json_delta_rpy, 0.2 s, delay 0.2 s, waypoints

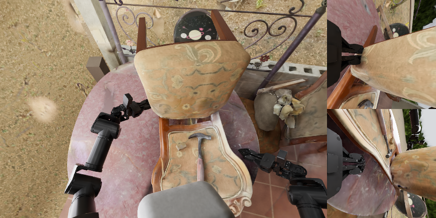R 366 -369 50, 53 70 -49, 77 -63 -6, 0. L 645 143 142, 57 -72 -39, -78 -62 0, 0. Camera 158 11 960, 47 7 -88, 3 -100 -6

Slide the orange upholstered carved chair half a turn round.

{"right": {"position": {"x": 7.9, "y": 6.5, "z": -2.0}, "rotation": {"roll": -0.6, "pitch": -0.9, "yaw": 1.1}}, "left": {"position": {"x": 1.9, "y": 9.5, "z": 3.2}, "rotation": {"roll": -0.5, "pitch": -0.2, "yaw": -0.2}}}
